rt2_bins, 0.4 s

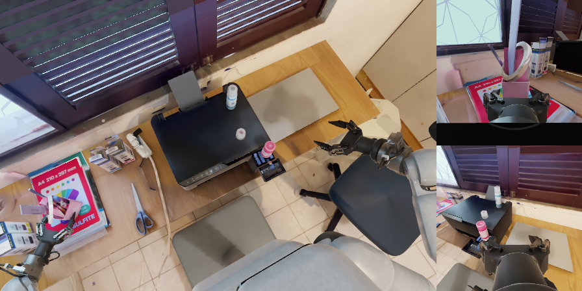R 297 -452 286, 75 31 -59, 38 -92 0, 89. L 523 503 60, 76 -58 -31, -61 -79 -1, 88. Camera 180 6 1140, 27 -14 -95, -47 -88 0

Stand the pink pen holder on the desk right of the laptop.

0 128 128 128 128 128 128 0 132 124 126 127 128 126 0
